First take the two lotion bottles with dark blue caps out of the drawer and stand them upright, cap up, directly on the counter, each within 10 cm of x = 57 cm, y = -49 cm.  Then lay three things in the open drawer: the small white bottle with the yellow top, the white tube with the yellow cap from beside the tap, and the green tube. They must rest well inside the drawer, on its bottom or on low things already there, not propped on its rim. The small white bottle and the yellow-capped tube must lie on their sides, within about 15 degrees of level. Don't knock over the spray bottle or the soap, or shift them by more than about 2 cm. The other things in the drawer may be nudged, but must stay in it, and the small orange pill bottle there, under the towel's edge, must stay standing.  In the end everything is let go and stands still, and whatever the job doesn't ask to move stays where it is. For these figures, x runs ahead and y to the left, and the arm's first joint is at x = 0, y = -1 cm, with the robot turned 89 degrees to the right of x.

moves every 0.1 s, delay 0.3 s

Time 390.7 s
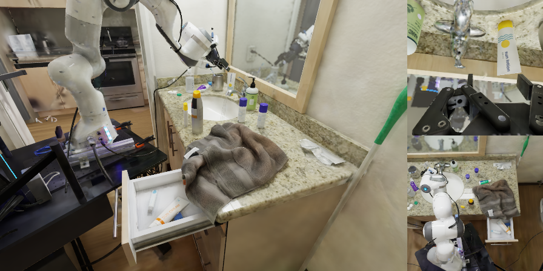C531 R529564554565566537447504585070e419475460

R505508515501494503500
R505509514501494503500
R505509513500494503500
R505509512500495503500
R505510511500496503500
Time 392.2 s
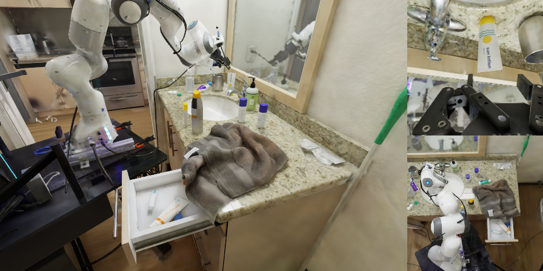C531 R530565563554569548433501574070e427482455

hold
hold
hold
hold
R500500498
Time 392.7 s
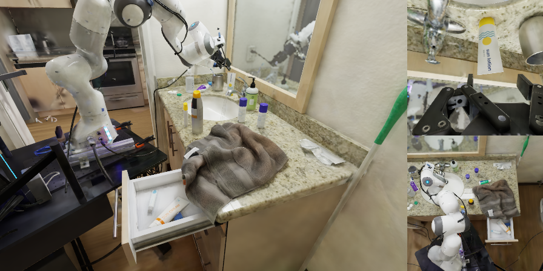C531 R530566565554569548433500575070e429484455

R500500498
R500500498
hold
hold
hold
hold
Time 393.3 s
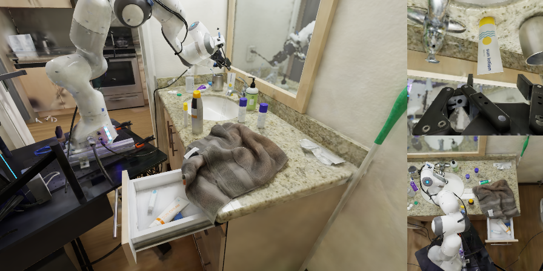C531 R531566564554569548433501574070e429484455

hold
R501507501
R502514503
R504524506
R505530510
R507535513503499501500
R508538515504499501500
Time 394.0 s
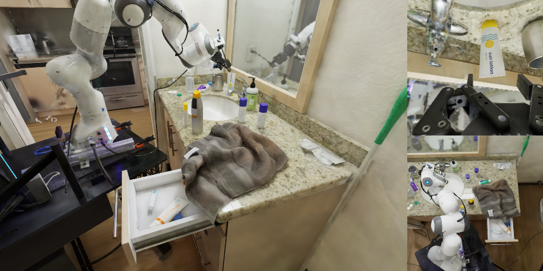C531 R531569563555570546434503575070e430485457

R510540516504499501500
R510540517504499501500
R512537519504499501500
R513534520504499501500
R515528522504499501500
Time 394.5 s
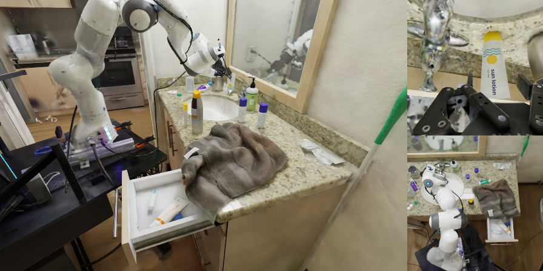C531 R533582565555570545434504575070e434490463

R516525522504498501500
R516521521504498501500
R516520519503498501500
R514518517502499501500
R512516516
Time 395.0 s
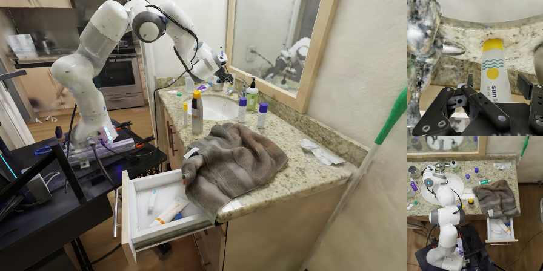C531 R538591571555570546434503575070e439499468

R509513513
R505510510502500502500
R503508507502500502500
R502508505502500503500
R501507504502500503460
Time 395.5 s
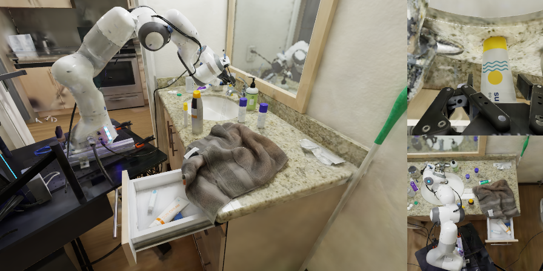C531 R542594574556569546433503575070e442505469

R500508504501500503460
R500507503501499502460
R500505502501499501460
R500503500501500501460
R499503499500500501460
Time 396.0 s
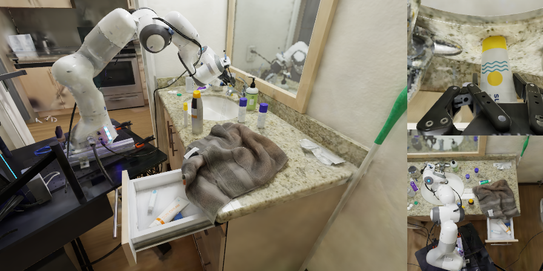C531 R542595575555569547434502575052e442506470

R499503499500500501460
R499503499
R498503499
R498503499
R498503499
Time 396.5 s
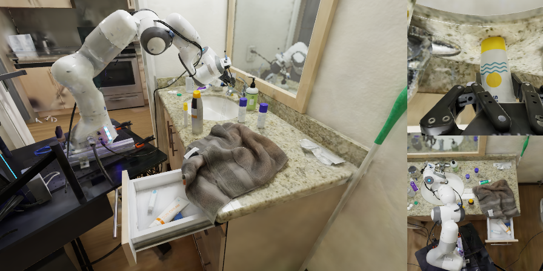C531 R542595576554569548433501574047e443508469

R497498498
R496494497
R495486496
R494477495
R494463495
R494450494
R494456494
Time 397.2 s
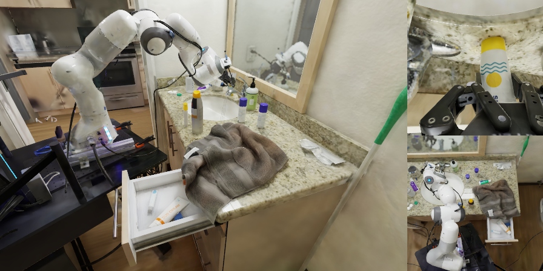C531 R542595576553570548433500575047e443507468

R493466493498500498490
R492479493498500498490
R492486494
R494487494
R496486494
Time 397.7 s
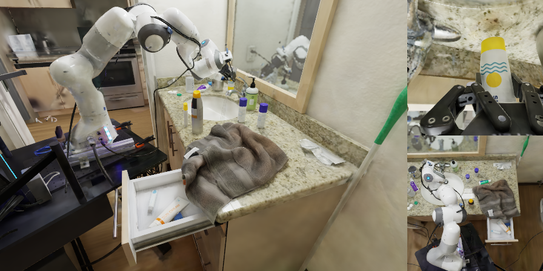C531 R542586576553569549433499574047e442503465

R497485495
R498487496
R499492497
R499497499
hold
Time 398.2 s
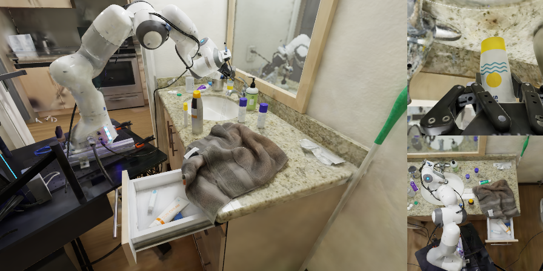C531 R541584575553569548433500574047e441501465

R500502502
R501502503
R501501503
R501500504
R501500504
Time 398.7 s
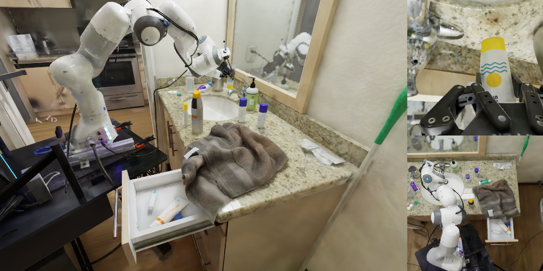C531 R540582573554570547434501575047e439499465

R501500504
R502500503
R502500502
R503501501
R503501501
R503501502
R502500502
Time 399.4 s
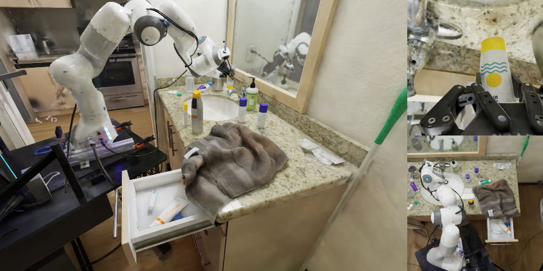C531 R540582574554569548433501575047e439499465

R502500502
R501501502
R501501501
hold
hold
hold
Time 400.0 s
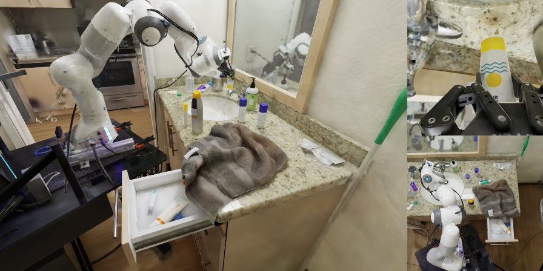C531 R541583574554569548433500575047e439499465

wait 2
R495488488499505502490
R490478477499510505490
R484464462498516508490
R476456449496520510490
R468455438495523512490
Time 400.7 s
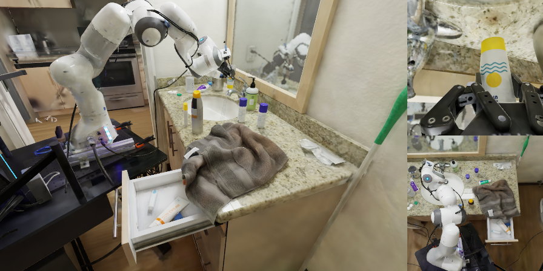C531 R541581574554569548435498576047e438497464

R461459432494524513490
R459471431494524514490
R458482433493523513490
R463492444494519511490
R464498445494519511490
